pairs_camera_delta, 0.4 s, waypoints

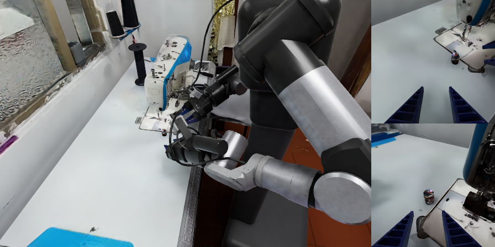R -31 -10 907, -83 55 -9, -46 -59 66, 44. L -55 70 778, -57 -10 82, 76 -44 47, 40. Camera 652, -1 -74 -67

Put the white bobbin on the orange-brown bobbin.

done
